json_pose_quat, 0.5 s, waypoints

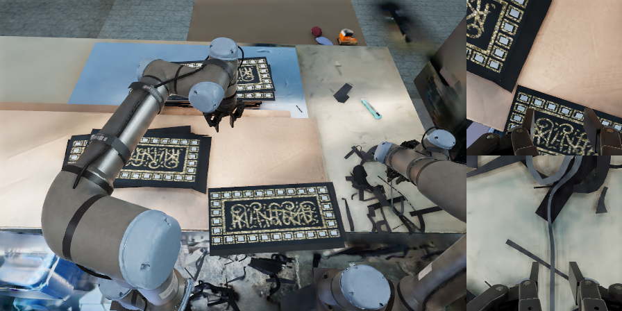R 446 -662 29, 0 0 -100, -23 -97 0, 31. L 479 75 315, -1 0 -100, 42 -91 0, 50. Camera -99 45 1055, 53 -1 -85, 3 -100 3
{"right": {"position": [0.446, -0.662, 0.029], "rotation": [0.000, -0.993, 0.114, 0.000], "gripper": 0.031}, "left": {"position": [0.479, 0.075, 0.315], "rotation": [0.000, -0.976, -0.217, 0.007], "gripper": 0.050}}

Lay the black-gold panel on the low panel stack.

{"right": {"position": [0.446, -0.661, 0.114], "rotation": [0.000, -0.994, 0.114, 0.000], "gripper": 0.030}}
